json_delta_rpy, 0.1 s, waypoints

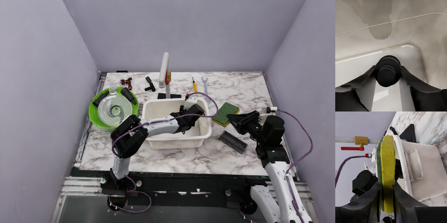R 276 -191 257, 84 46 -27, -10 -36 -93, 13. L 359 -3 84, 77 -7 -63, -10 -99 -1, 36. Camera -162 30 974, 53 8 -85, 10 -99 -3

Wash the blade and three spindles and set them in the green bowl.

{"right": {"position": {"x": 8.3, "y": 26.9, "z": 16.4}, "rotation": {"roll": -7.0, "pitch": -9.2, "yaw": 11.6}, "grip": 0.00}, "left": {"position": {"x": -28.8, "y": 6.7, "z": 52.3}, "rotation": {"roll": -7.0, "pitch": -0.8, "yaw": -0.1}, "grip": 0.00}}
